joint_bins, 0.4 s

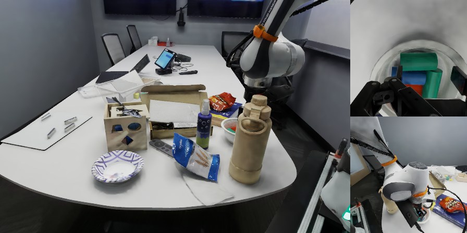R joints 20 3 -41 -160 10 163 -26, 344 -145 74, -1 2 -100, 10 99 2, 69. Camera 78 566 448, 61 -67 -43, -73 -68 2

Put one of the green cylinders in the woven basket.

115 138 146 131 152 132 108 202
